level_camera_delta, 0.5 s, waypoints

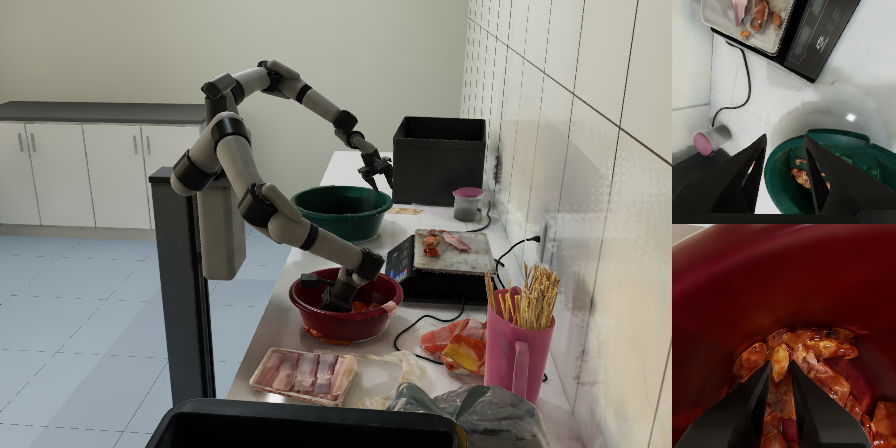R -31 822 1514, -47 88 1, -1 -1 100, 25. L 155 638 2075, 39 92 -5, -89 36 -29, 44. Camera 847, 0 34 94, 100 0 0

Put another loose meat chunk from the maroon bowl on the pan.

R500500500500501501493 L500500500501501499501
